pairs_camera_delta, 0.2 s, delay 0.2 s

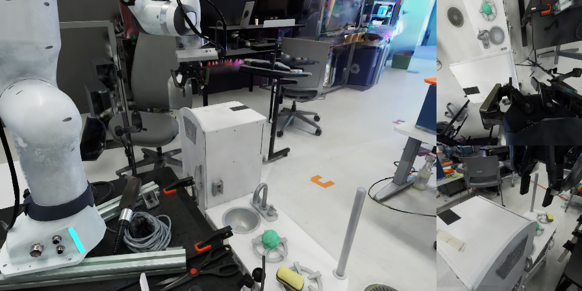R -100 -196 1049, 0 85 52, -95 16 -25, 55. Camera 836, 0 -88 -47

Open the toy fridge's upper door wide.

position x=-14 y=+45 z=+78 rotation rx=+1.1 ry=-10.0 rz=-3.2 grip=-11
